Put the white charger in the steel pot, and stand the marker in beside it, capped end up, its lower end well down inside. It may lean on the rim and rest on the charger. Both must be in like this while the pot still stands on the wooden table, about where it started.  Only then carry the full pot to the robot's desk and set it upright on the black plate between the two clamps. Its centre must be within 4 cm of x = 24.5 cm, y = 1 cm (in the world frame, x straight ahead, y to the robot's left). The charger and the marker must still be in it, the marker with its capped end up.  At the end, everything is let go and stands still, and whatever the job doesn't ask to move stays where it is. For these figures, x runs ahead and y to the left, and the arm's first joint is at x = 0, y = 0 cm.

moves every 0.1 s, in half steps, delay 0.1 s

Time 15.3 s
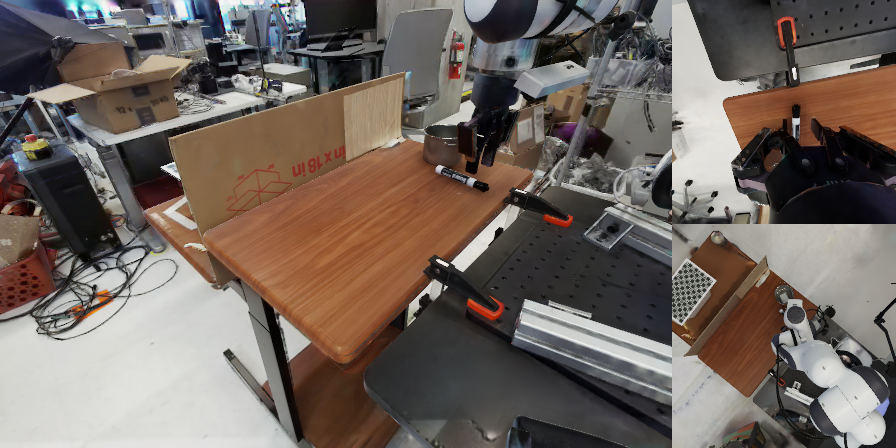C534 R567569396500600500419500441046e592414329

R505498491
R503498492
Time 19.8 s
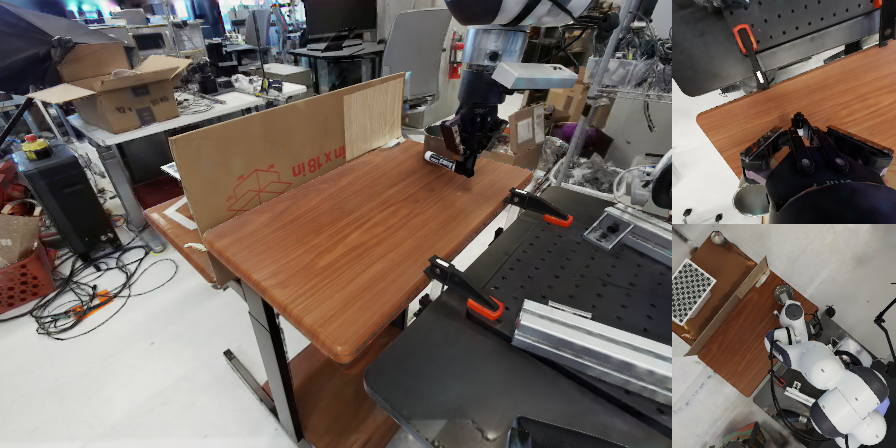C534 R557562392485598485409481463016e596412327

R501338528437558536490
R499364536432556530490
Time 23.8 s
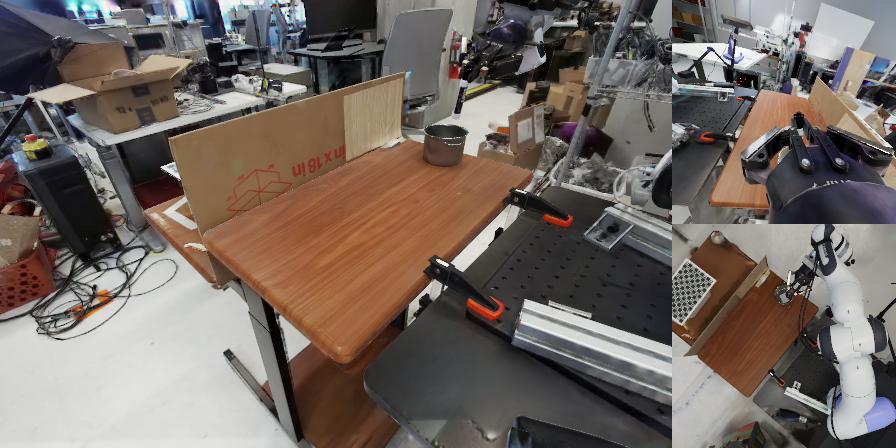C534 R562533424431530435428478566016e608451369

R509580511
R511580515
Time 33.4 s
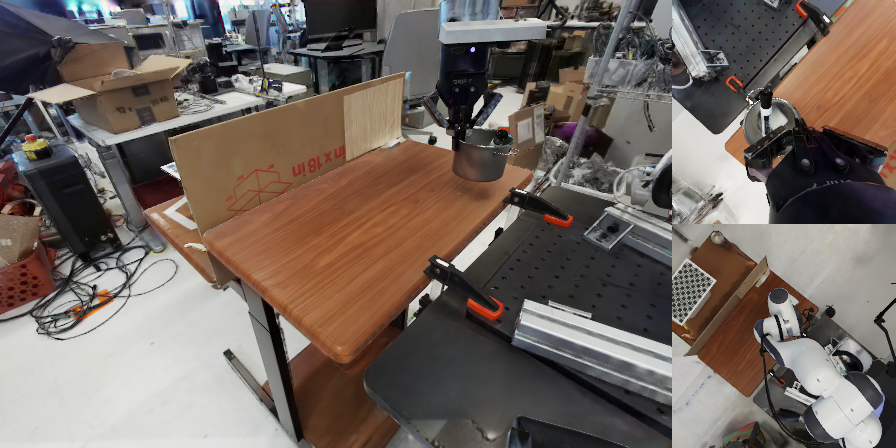C534 R554556385502597474400501495004e591412322

R542474338502464502496
R538474340502466502496
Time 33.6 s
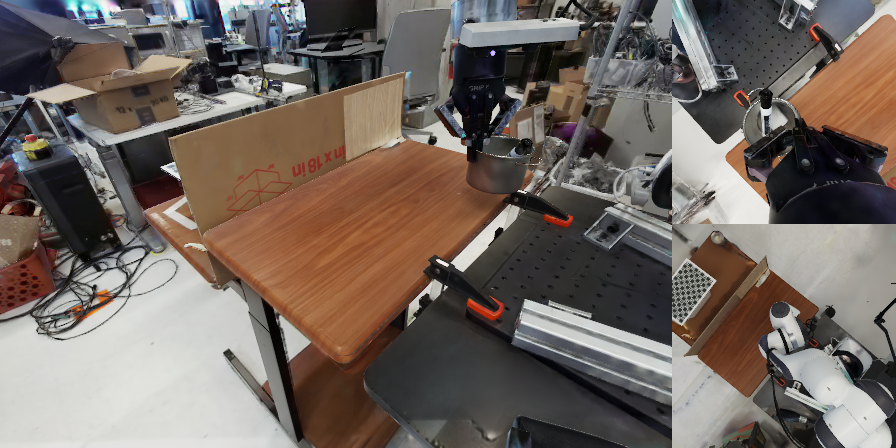C534 R558556372505596474401501485004e598408317

R533478350502472502496
R528480363502474502496
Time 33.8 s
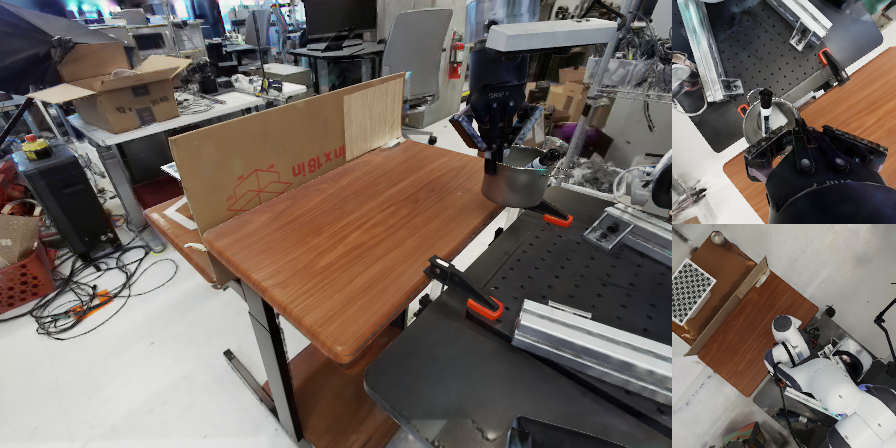C534 R560556359507596474403501475004e604405313

R522490386504480502496
R517500404504484502496
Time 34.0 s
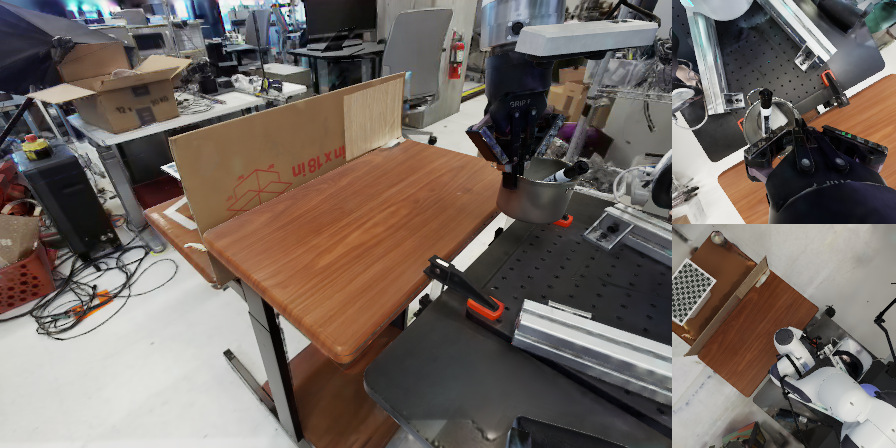C534 R562556349509596474405500469004e610404309

R513516423504488502496
R512530433504490500496
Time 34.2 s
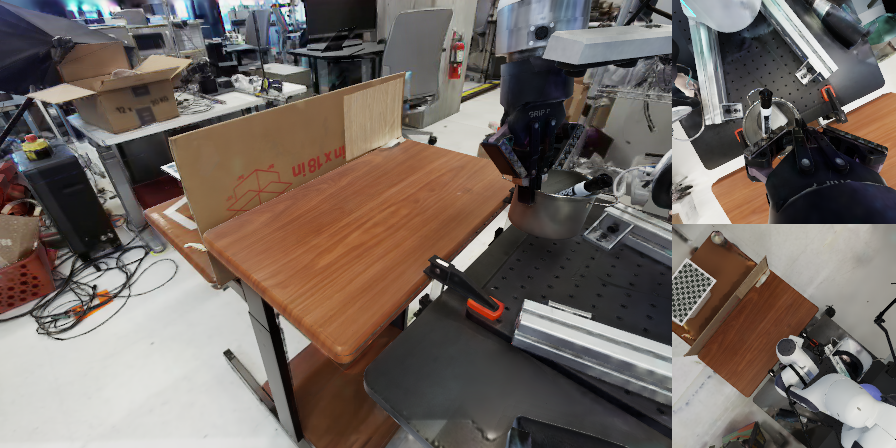C534 R564557341509596474407499464004e614403307

R507540449504494500496
R504548459
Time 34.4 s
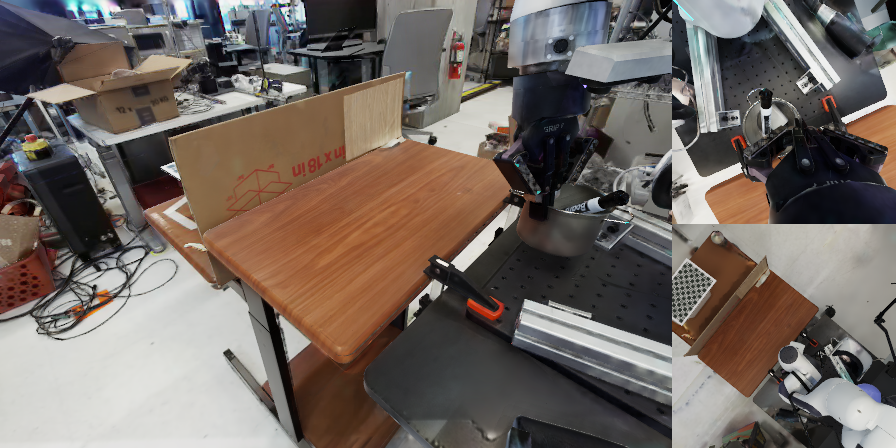C534 R565560336509597476408499461004e614403307

R498544478
R494542497
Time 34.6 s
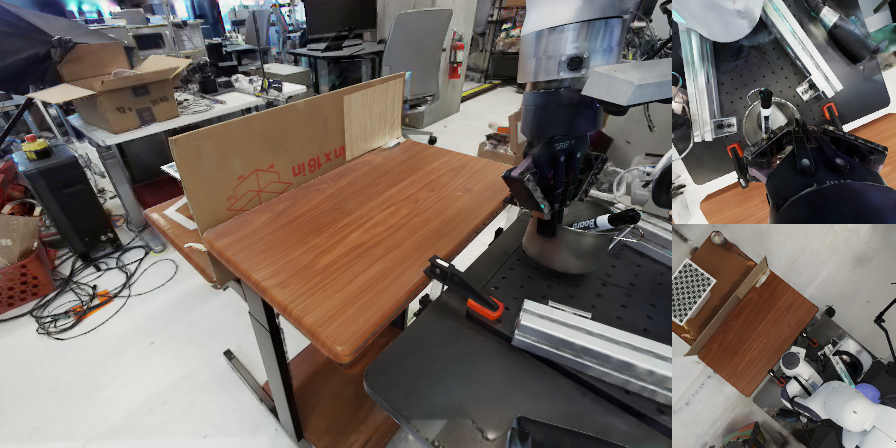C534 R566563332508597476408499462004e612403307

R491534511
R489528517
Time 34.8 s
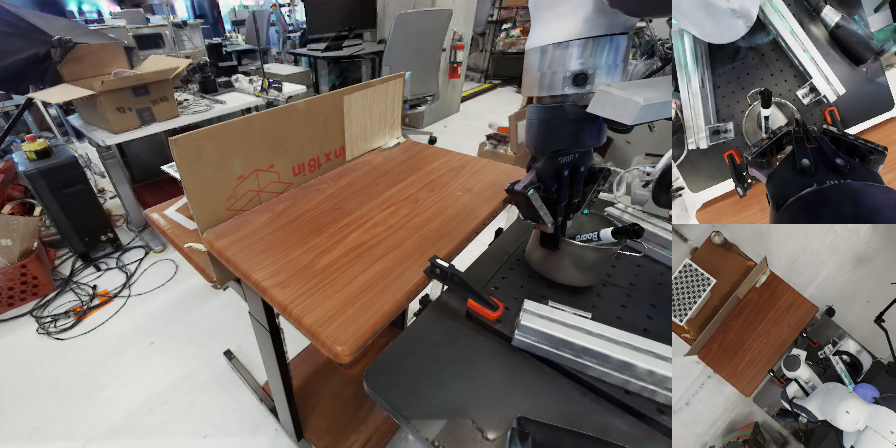C534 R566566331508597476408499462004e608404307

R487520517
R485514517
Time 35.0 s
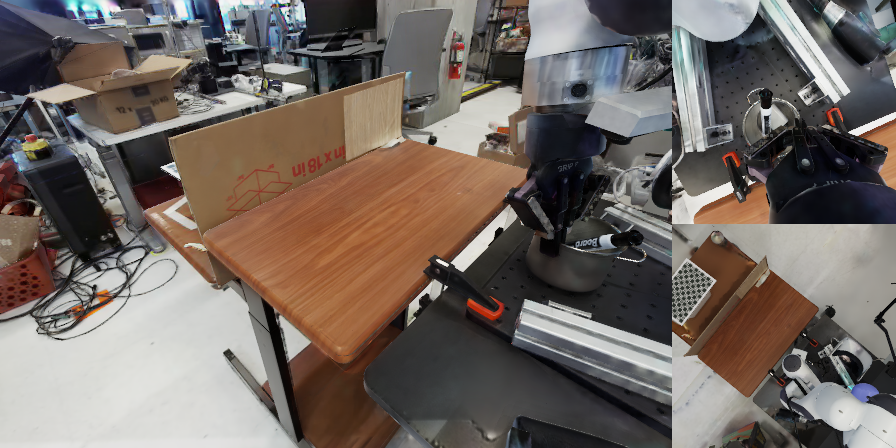C534 R567568331509597476408499462004e605404308

R482508518
R482504518
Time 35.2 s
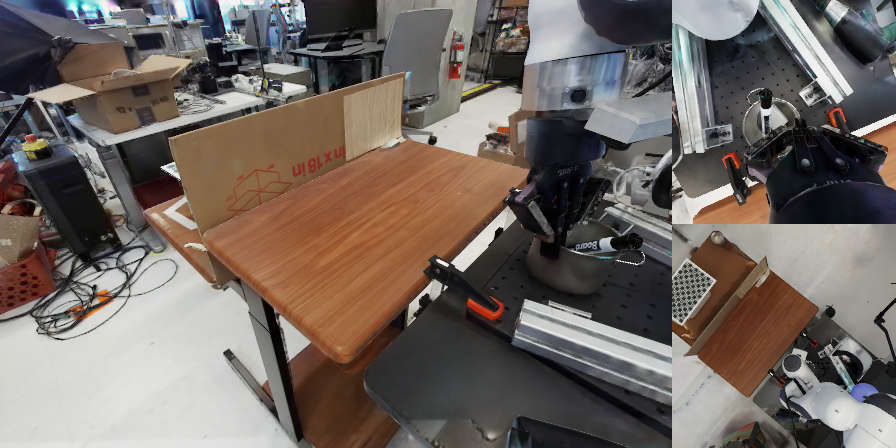C534 R567568331509597476408499462004e604405308

R482502518500500498526
R482502518500498498526
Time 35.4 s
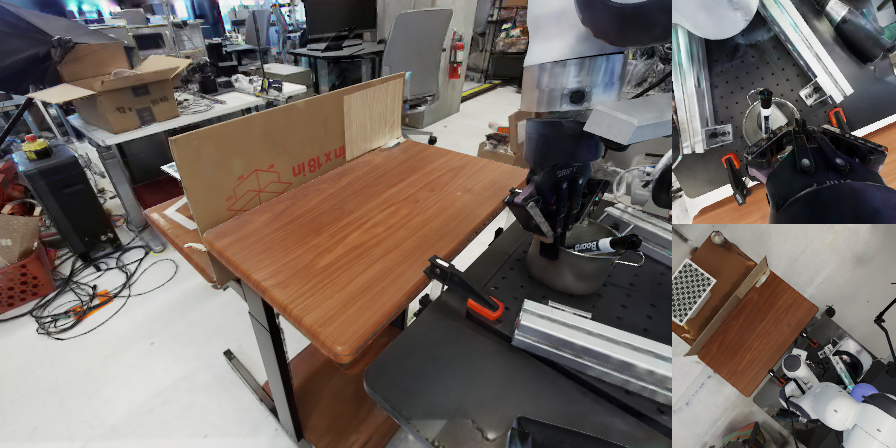C534 R567568331509597476408499462006e604405308

R482502518500500498524
R485502513500500498515
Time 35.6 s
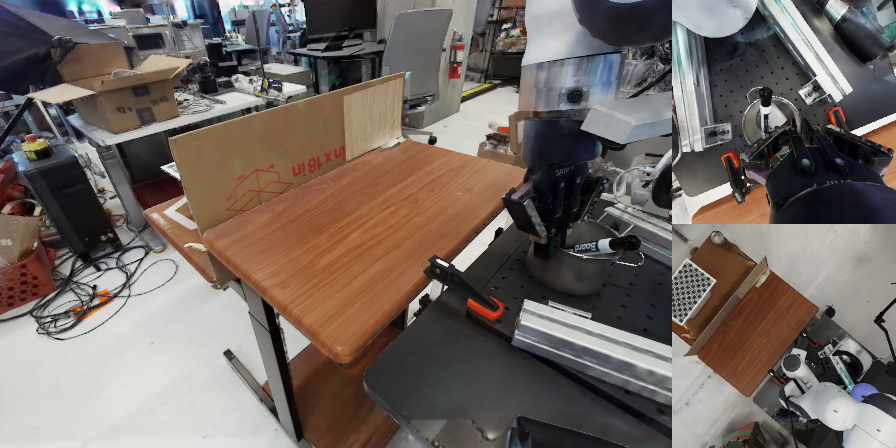C534 R566568332509597477408499461024e603405308

R491482513498500496505
R497462514
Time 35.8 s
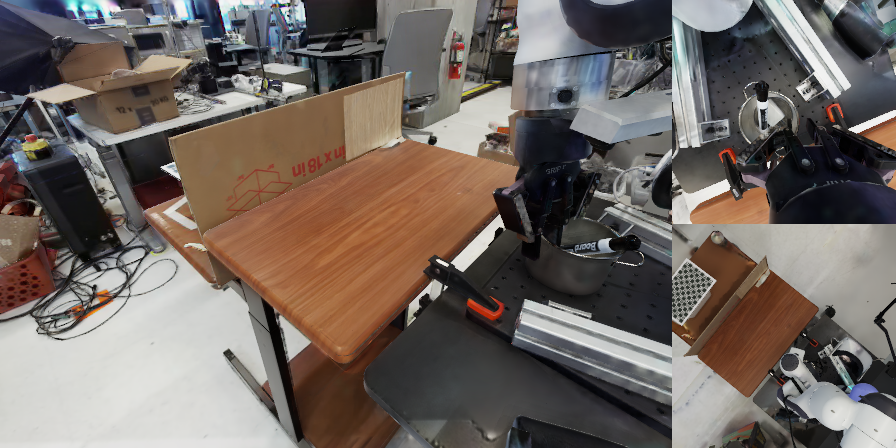C534 R564569333509597477408500461030e602405309

R497436516
R494414519
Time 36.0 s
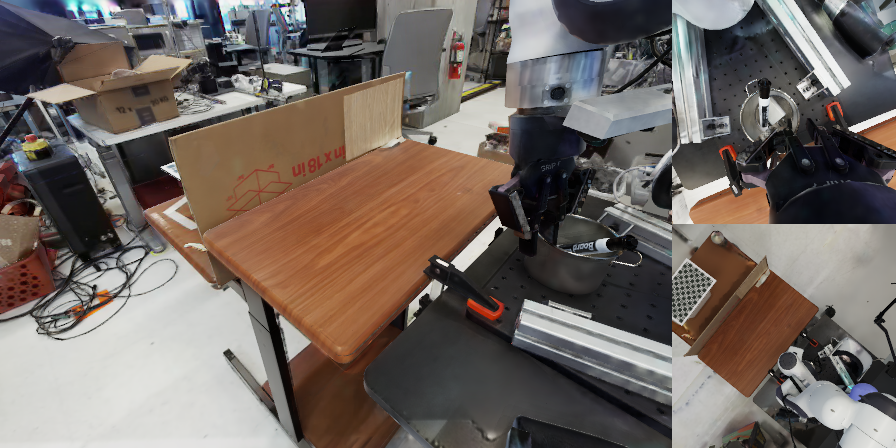C534 R564567335511597477408501460030e604405309

R488398523
R487388531
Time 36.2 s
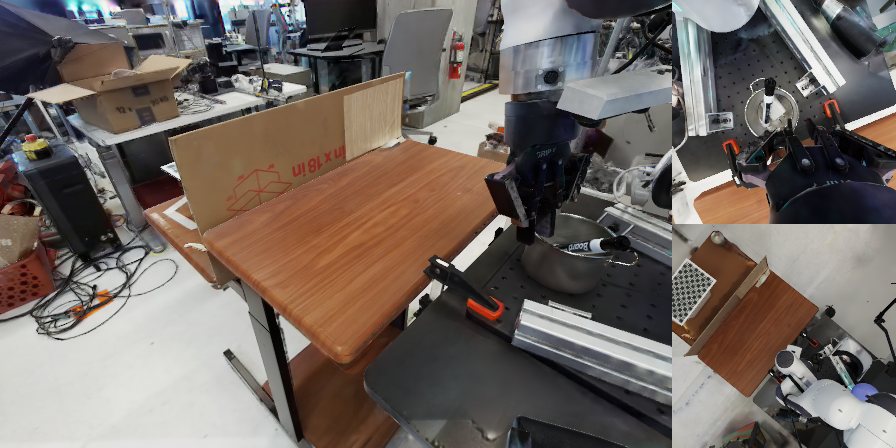C534 R562561337512596476409501459030e609404308

R489390533
R493398535
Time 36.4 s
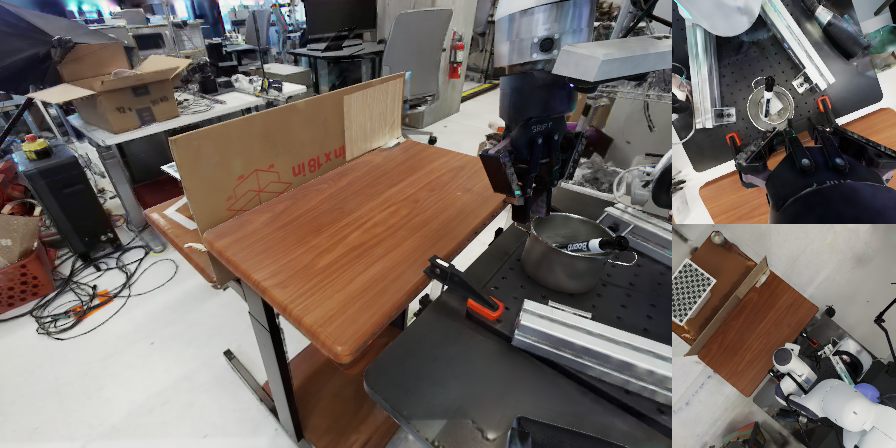C534 R560554339510596475408499460030e615403306

R502428524502504500540
R511456513504504498540
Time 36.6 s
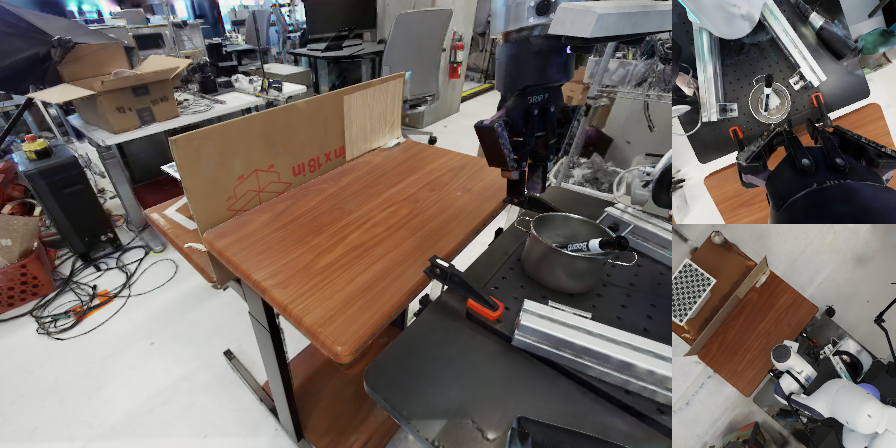C534 R558548341509596475408498460032e620403305

R519476506504504496540
R522486502503502494540
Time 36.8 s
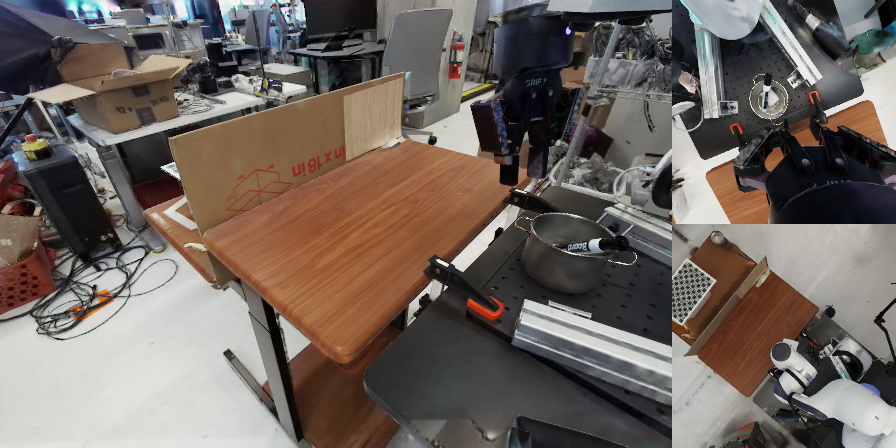C534 R557546342508596475408497461051e622403304

R522488502503502494536
R520488502503502494527
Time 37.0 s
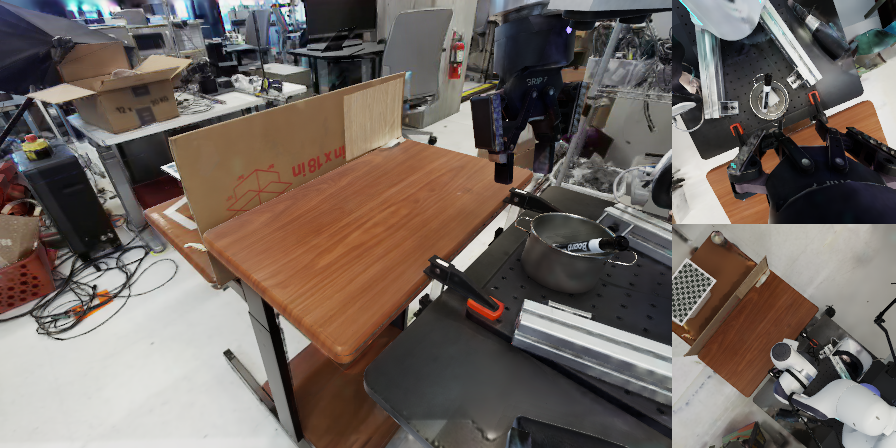C534 R558546342509596475408498461069e622403304

R516488503504502496518
R510490501502502500509
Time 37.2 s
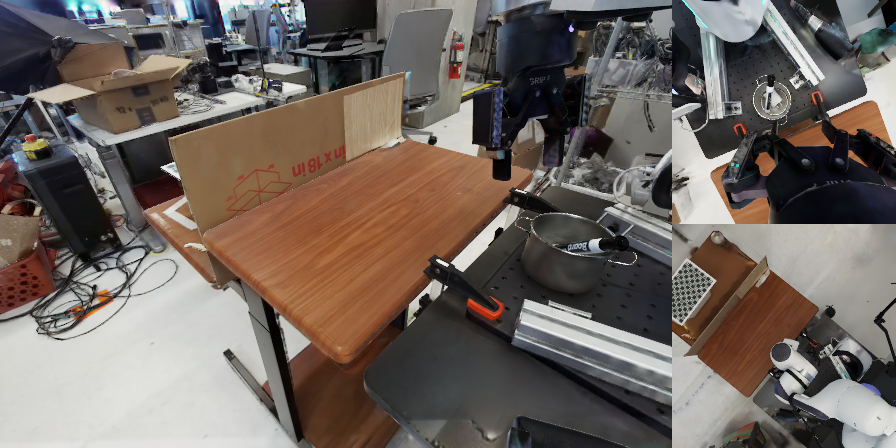C534 R559546342511596476408500461087e623403304

R506494497
R504498496
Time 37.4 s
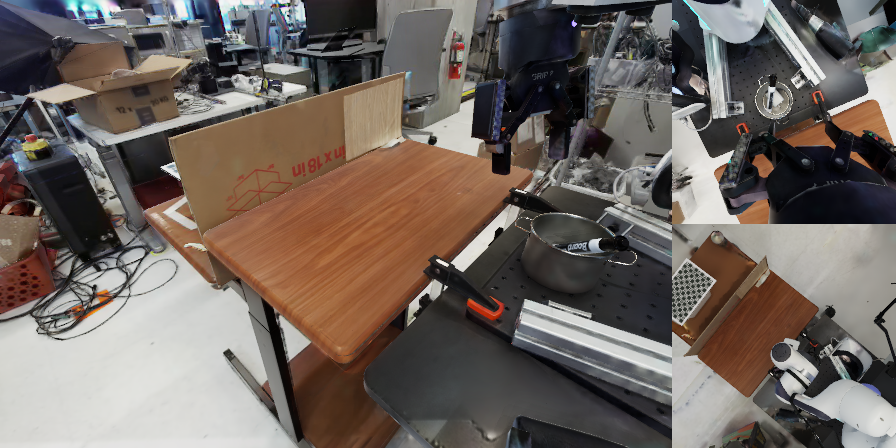C534 R560545343510597476408500462087e624403303

R502502496
R502504496
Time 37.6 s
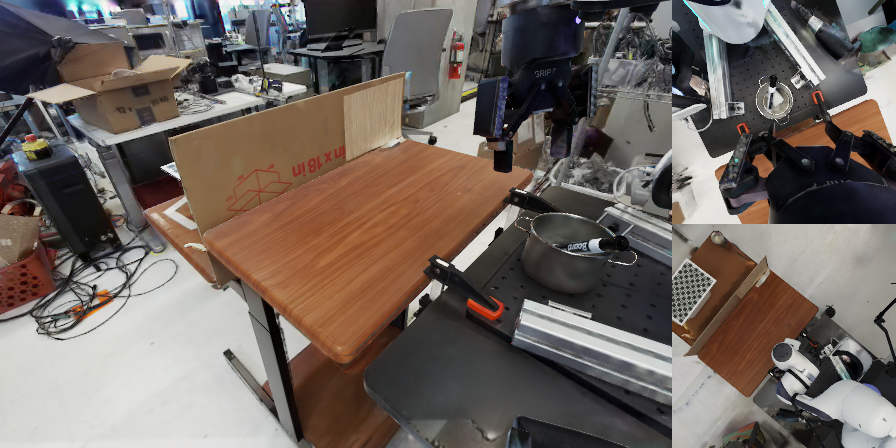C534 R560544342510597476408500462087e625403303

R500504498
hold
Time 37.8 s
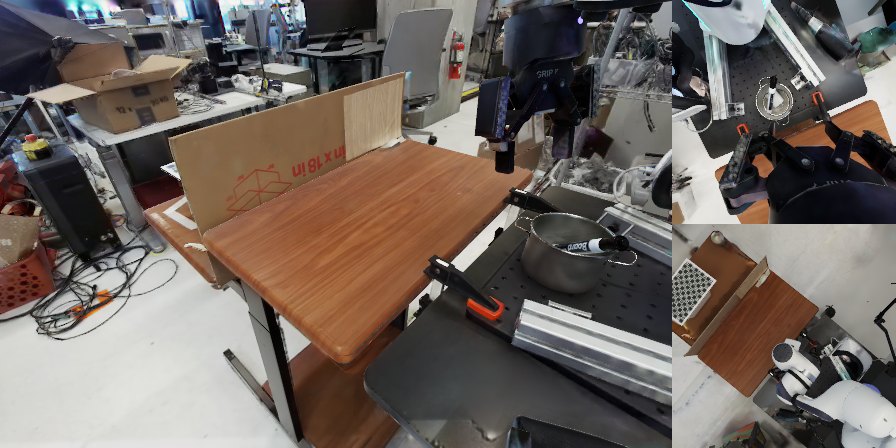C534 R560545342510596476408500462087e625403303

R498502502
R496502502
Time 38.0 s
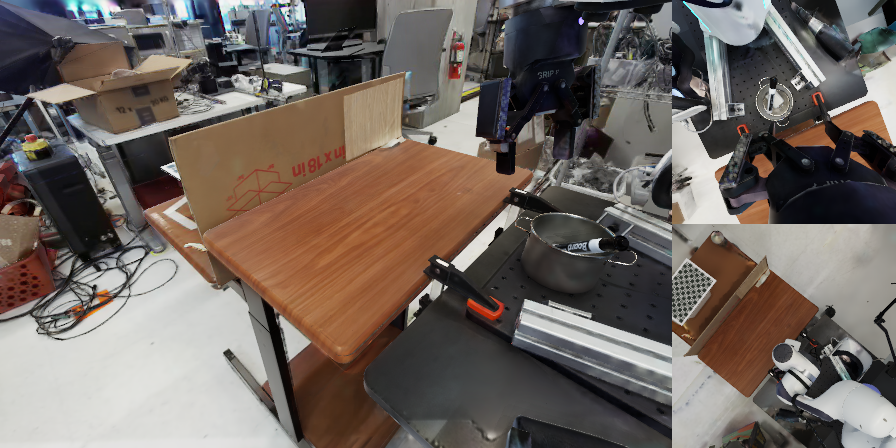C534 R560545342510597476408500462087e625403303

R496502502
R496502502
R496502502
R496502502
R496502502
R496502502
R496502502
R496502502
R498502502
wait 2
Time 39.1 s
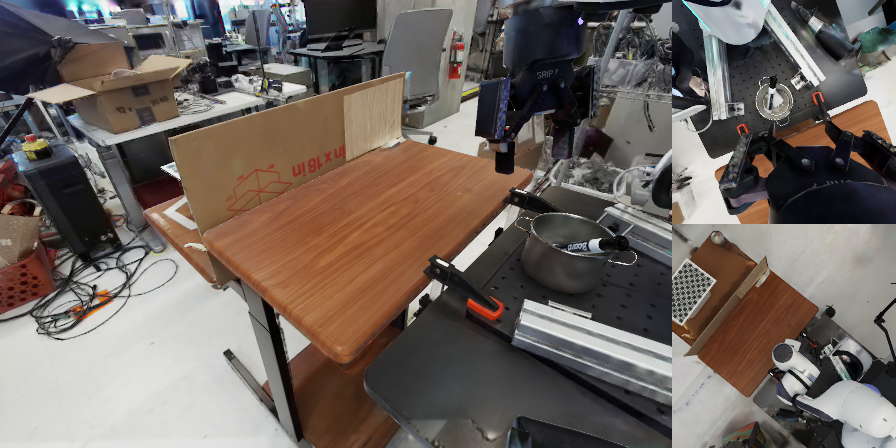C534 R560545342510597476408500462087e625403303

hold
hold
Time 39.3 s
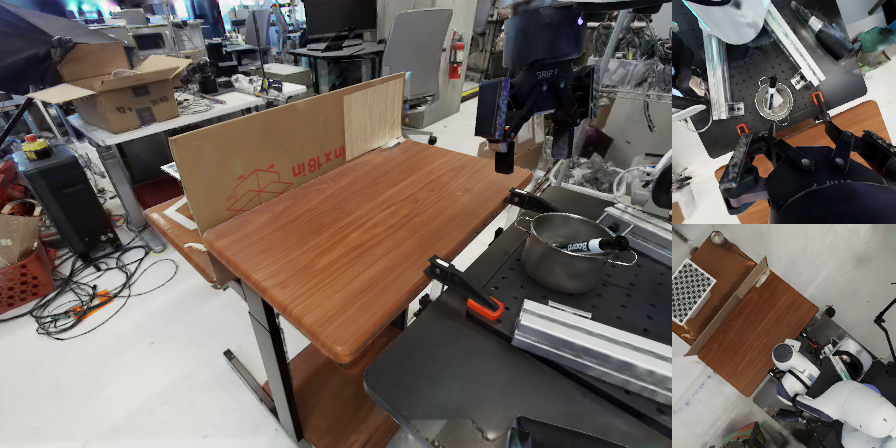C534 R560545342510597476408500462087e625403303

hold
hold
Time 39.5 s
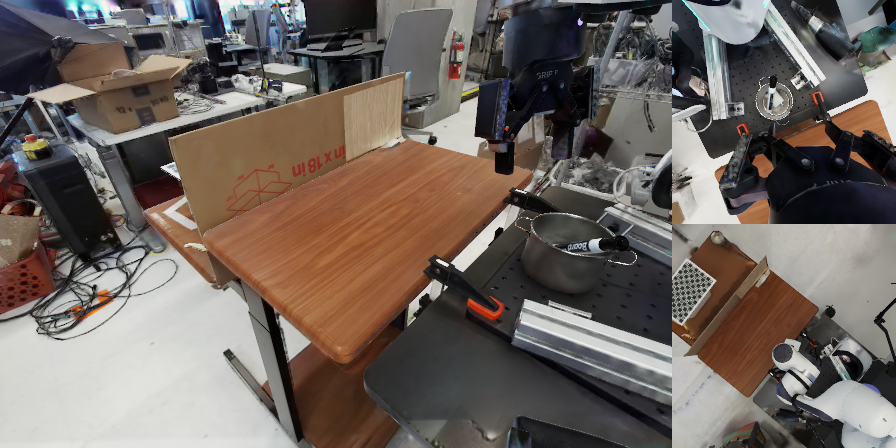C534 R560545342510597476408500462087e625403303

hold
hold
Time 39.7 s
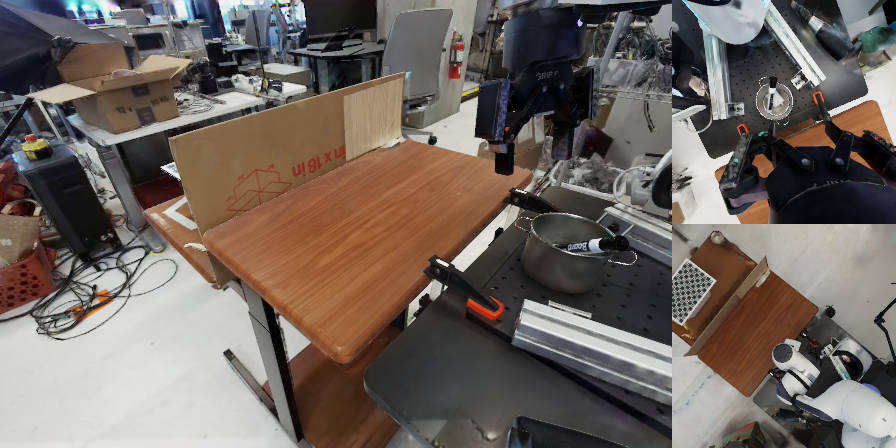C534 R560545342510597476408500462087e625403303

hold
hold
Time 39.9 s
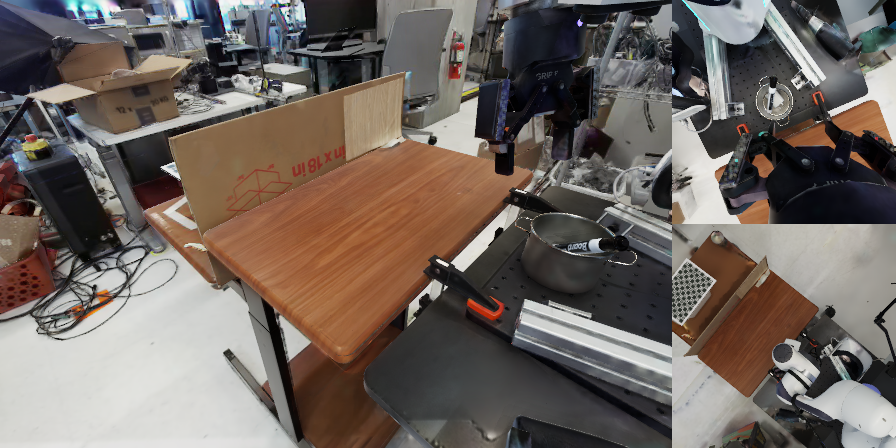C534 R560545342510597476408500462087e625403303

hold
hold
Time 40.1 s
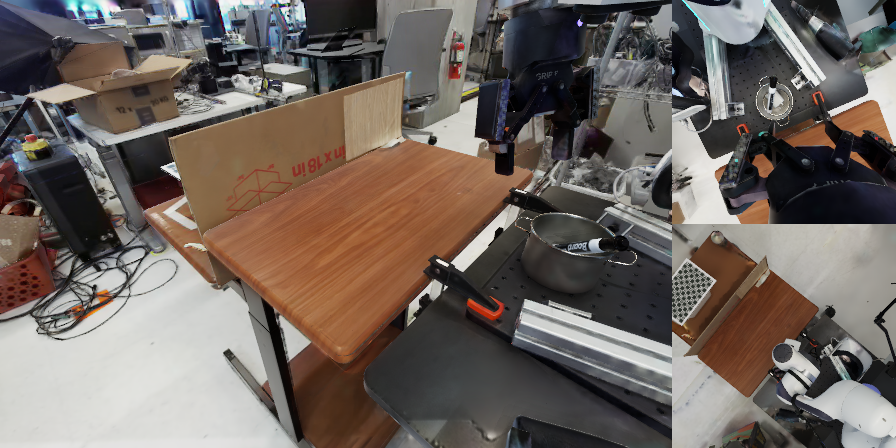C534 R560545342510597476408500462087e625403303

done
